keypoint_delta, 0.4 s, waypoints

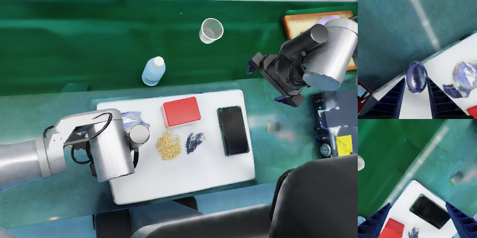R 432 714 233, 12 98 13, 74 0 -68, 103. L 27 824 40, -1 100 0, 36 1 93, 42. Camera 850, 25 95 17, 97 -26 0

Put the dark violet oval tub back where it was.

R500500500497500503503500497 L555506472485499460515499539
